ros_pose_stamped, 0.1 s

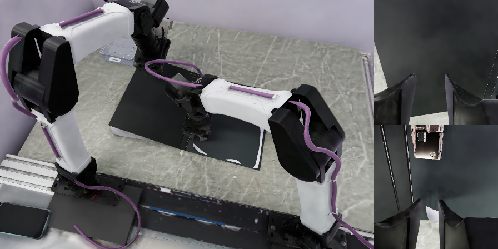R 224 31 22, 24 -3 -97, -5 -100 2, 23. L 370 205 114, 32 -2 -95, -6 -100 0, 39. Camera -107 -7 717, 46 10 -88, 21 -98 0
right_pose: {position: {x: 0.2238, y: 0.0312, z: 0.0223}, orientation: {x: 0.992, y: -0.026, z: 0.123, w: 0.013}}
right_gripper: {position: 0.0230}
left_pose: {position: {x: 0.3700, y: 0.2054, z: 0.1136}, orientation: {x: 0.986, y: -0.032, z: 0.162, w: 0.004}}
left_gripper: {position: 0.0393}

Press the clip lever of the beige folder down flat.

right_pose: {position: {x: 0.2241, y: 0.0304, z: 0.0251}, orientation: {x: 0.992, y: -0.026, z: 0.124, w: 0.013}}
right_gripper: {position: 0.0239}
left_pose: {position: {x: 0.3698, y: 0.2054, z: 0.1136}, orientation: {x: 0.986, y: -0.032, z: 0.162, w: 0.004}}
left_gripper: {position: 0.0397}
